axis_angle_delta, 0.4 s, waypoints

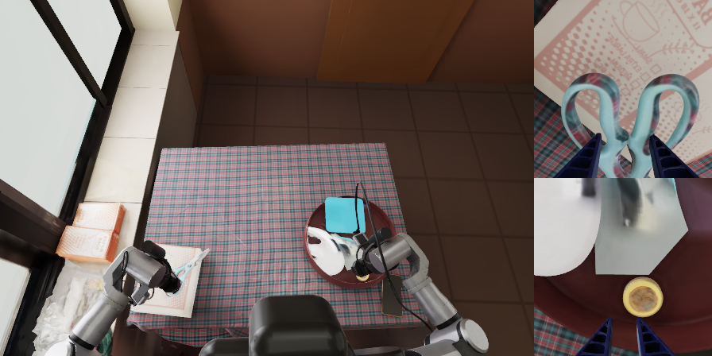R 321 -337 95, 11 8 -99, 34 -94 -4, 21. L 309 324 116, 5 -6 -100, 74 67 0, 40. Camera 52 28 1324, 47 -3 -88, -4 -100 1

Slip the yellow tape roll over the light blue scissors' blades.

right position: 0.0 -1.7 -3.7; rotation: -0.54 0.78 -0.30 6.1; gripper: 6.4
left position: 0.0 0.0 0.0; rotation: -0.28 -0.01 -0.96 0.1; gripper: 0.0
